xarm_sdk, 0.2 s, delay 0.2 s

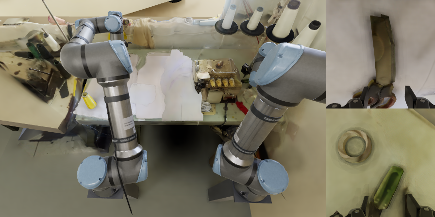R 585 -429 31, 22 -13 -97, -72 -69 -7, 58. L 628 355 45, -57 3 -82, -4 -100 0, 55. Camera -123 50 939, 48 3 -88, 3 -100 -2
right.set_servo_cartesian([584.8, -429.2, 31.3, -175.6, -14.3, -47.0])
right.set_gripper_position(558)
left.set_servo_cartesian([627.7, 354.7, 45.2, -180.0, 35.0, -2.5])
left.set_gripper_position(529)

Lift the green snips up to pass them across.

right.set_servo_cartesian([588.7, -428.9, 31.8, -175.7, -14.8, -47.3])
right.set_gripper_position(554)
left.set_servo_cartesian([627.8, 354.7, 45.3, -180.0, 35.0, -2.5])
left.set_gripper_position(527)
